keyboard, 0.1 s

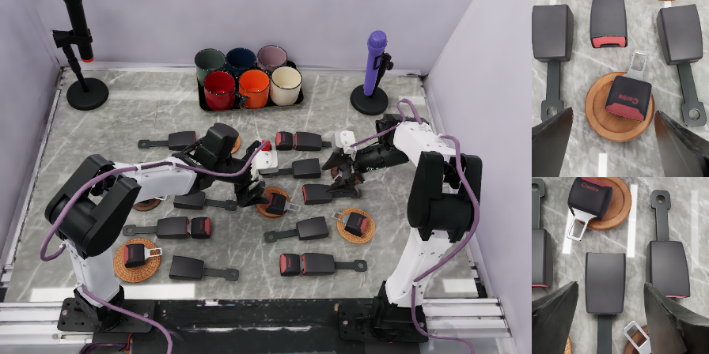R 210 868 496, -87 49 -5, -9 -5 99, 61. L 56 869 469, 88 47 7, 6 3 -100, 74. Camera 963, 5 87 49, 100 -6 0

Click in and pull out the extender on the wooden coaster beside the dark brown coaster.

R> a11 r3 w7 x1 L> a11 r1 w8
